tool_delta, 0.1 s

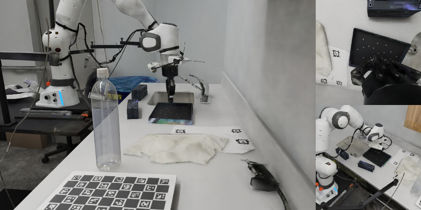R 57 309 1152, 2 100 -1, -10 1 99, 17. Camera 387, 0 28 96, 100 1 0

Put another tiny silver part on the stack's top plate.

R450495515499503502501
